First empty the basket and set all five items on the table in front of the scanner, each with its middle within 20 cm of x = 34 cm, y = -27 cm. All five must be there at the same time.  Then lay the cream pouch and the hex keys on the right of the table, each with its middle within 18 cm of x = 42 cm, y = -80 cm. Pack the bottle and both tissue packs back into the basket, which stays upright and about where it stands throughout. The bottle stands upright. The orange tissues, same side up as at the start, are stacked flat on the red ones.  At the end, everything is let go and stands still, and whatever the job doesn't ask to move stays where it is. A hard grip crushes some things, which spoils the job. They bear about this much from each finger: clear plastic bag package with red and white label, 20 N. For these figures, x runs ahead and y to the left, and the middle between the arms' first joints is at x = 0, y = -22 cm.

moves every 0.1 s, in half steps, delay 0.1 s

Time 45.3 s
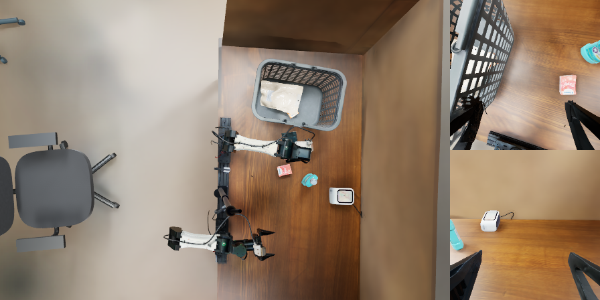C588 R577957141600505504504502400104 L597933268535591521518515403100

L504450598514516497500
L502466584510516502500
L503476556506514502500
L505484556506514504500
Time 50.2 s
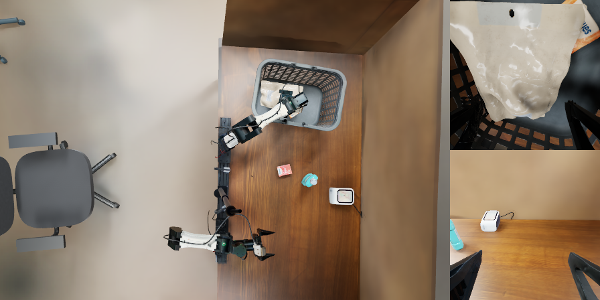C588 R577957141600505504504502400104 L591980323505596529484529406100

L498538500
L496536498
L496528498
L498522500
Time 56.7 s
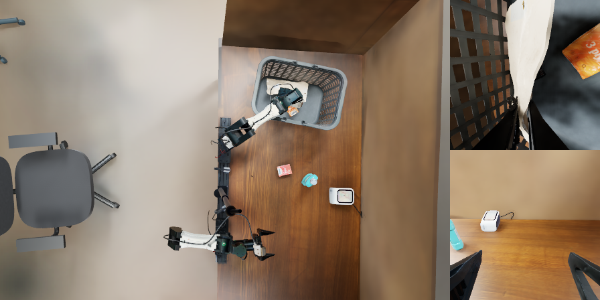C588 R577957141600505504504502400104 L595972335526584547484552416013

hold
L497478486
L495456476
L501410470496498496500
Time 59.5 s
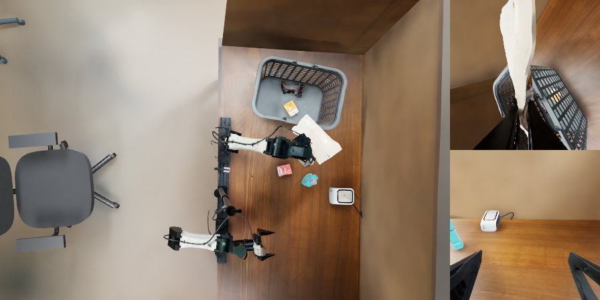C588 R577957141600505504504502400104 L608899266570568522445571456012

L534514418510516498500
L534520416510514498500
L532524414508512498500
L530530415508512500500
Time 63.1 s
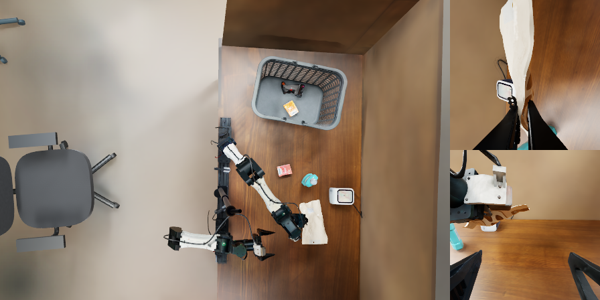C588 R577957141600505504504502400104 L620962169576562481436576493012

L471634523535514484500
L461614526539518476500
L457594528539520470500
L455576524539528468500
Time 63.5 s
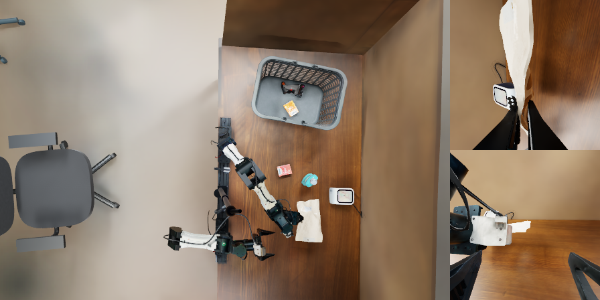C588 R577957141600505504504502400104 L617976170583551479448585504012

L457556516537532470500
L468552511531528479500
L476556509526520489500
L480560505520516495500
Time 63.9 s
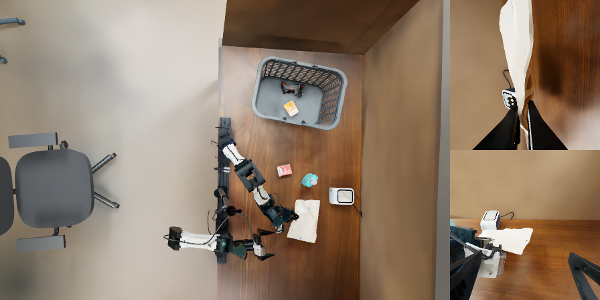C588 R577957141600505504504502400104 L614979171587540471464592517012

L482570505516512501500
L480580507516510503500
L480580509516508505500
L482572511514506505500
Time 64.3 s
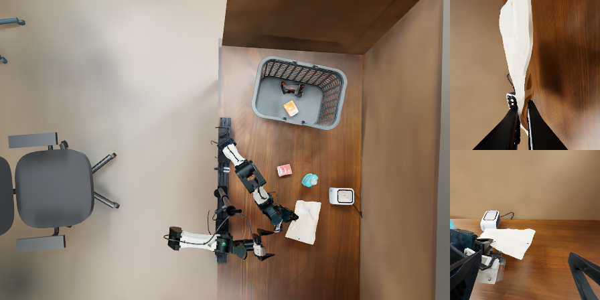C588 R577957141600505504504502400104 L613982170587538468467592520012

L484568511512506505500
L484568511512504505500
L485570513512504507500
L485566515512502507500
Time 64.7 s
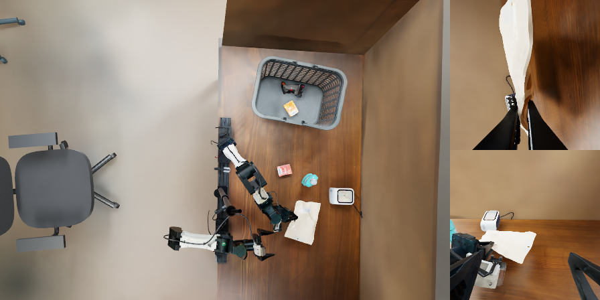C588 R577957141600505504504502400104 L613984169587538467468592522012

L485558515510502506500
L487554515510502506500
L485556515510502506500
L485556515510502508500
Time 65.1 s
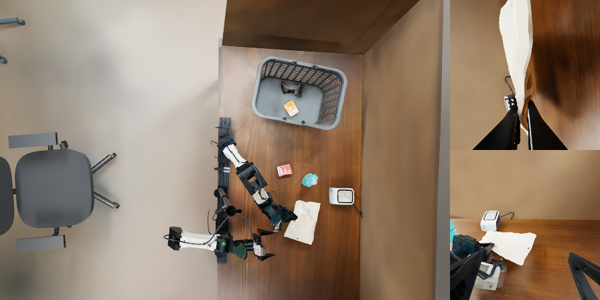C588 R577957141600505504504502400104 L613984169587537467468592522012

L485556515510502508500
L489546513510502506500
L492524506506500504500
L498506500
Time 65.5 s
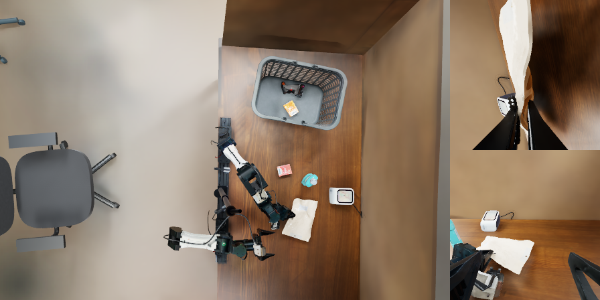C588 R577957141600505504504502400104 L611991171585542468466590526012

hold
hold
L500502498500500500505
L500506498500500500505
L500514498500500500514
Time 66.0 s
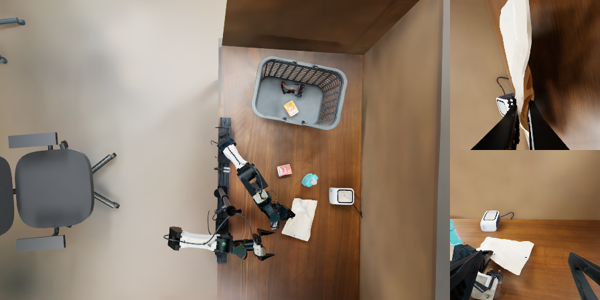C588 R577957141600505504504502400104 L611991171585542468466590526015

L500522498500500500511
L498524500500500500514
L498522500500500500509
L470512509
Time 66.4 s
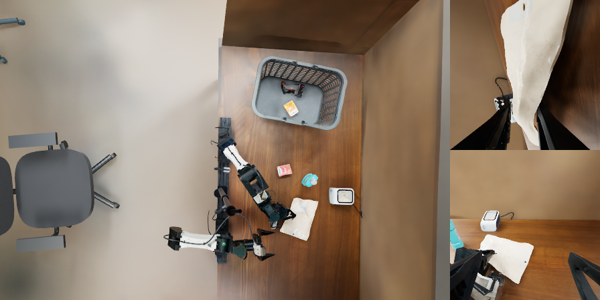C588 R577957141600505504504502400104 L611994171585541468466590526034

L443506521
L428492537500498502540
L432458543494494500540
L432464555496494506525
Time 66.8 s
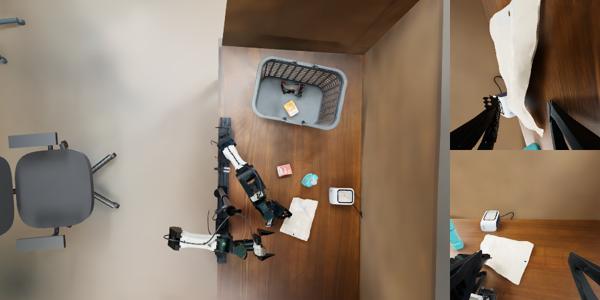C588 R577957141600505504504502400104 L603994174585541468466590527066

L452478544498494504507
L470462553494492506500
L481444569492488508500
L492422582488486511500
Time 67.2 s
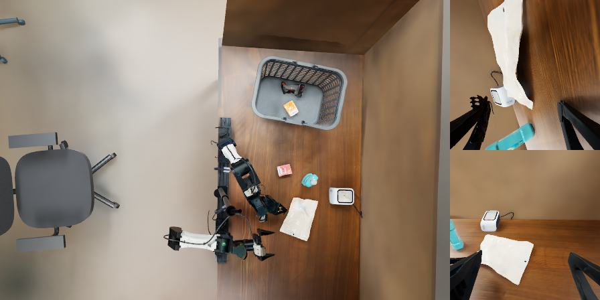C588 R577957141600505504504502400104 L593992185583548471461587530082

L506410580482484509500
L520414585482484511500
L522424585485484513500
L522426583483486513500
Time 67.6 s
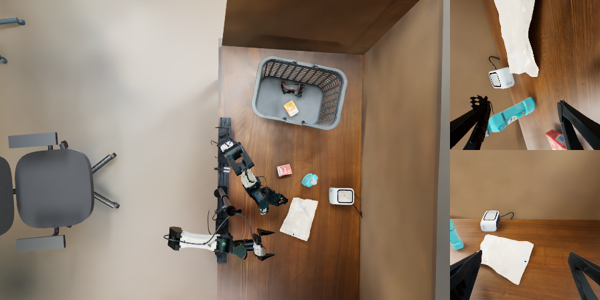C588 R577957141600505504504502400104 L595979199582552476453585524082

L522426579483488513500
L522428579483488513500
L522428577483490513500
L525418571480490509500
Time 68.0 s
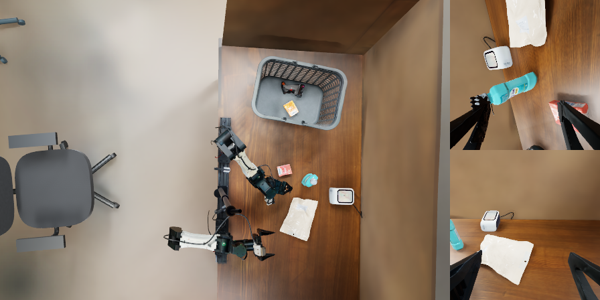C588 R577957141600505504504502400104 L597972215578560483443580518082

L531404565478490507500
L533398563478490505500
L531400565480492503500
L527402565482494503500
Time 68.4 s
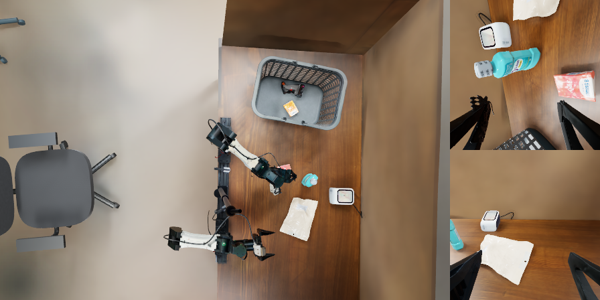C588 R577957141600505504504502400104 L601962229575565487435576507082

L525404567484494503500
L525402567484494503500
L523402569484494501500
L519402569484496501500
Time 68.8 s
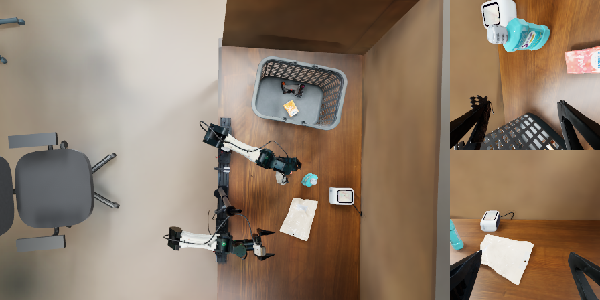C588 R577957141600505504504502400104 L604952243570570490429570498082

L517404569484496499500
L517406569486496499500
L517410571486496501500
L518412585486494503500
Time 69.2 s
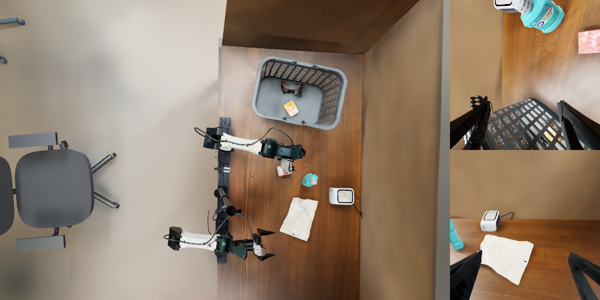C588 R577957141600505504504502400104 L605942256568573491427567489082

L518408597484492505500
L516414589486496503500
L517424573488498499500
L513436563488500499500
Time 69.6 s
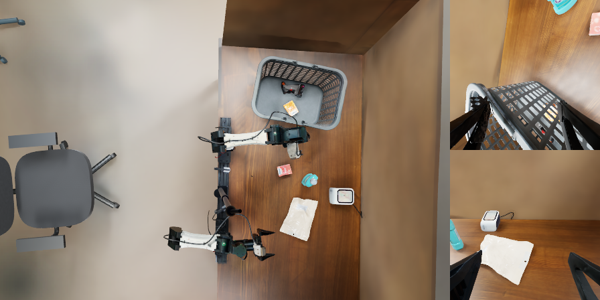C588 R577957141600505504504502400104 L608930275563577492424560477082

L510448546490502496500
L508452552490500496500
L505454558490498498500
L507450574490496498500
